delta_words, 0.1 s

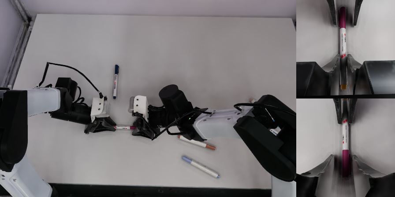R -42 762 286, -89 45 3, 4 1 100, 29. L -118 762 293, 89 44 -5, -4 -4 -100, 9. Camera 780, 0 89 46, 100 0 0

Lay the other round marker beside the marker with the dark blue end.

R right 16 up 11 away 5 cw 1 open 3 L up 30 away 1 tipaway 1 cw 1 tipright 1 close 9
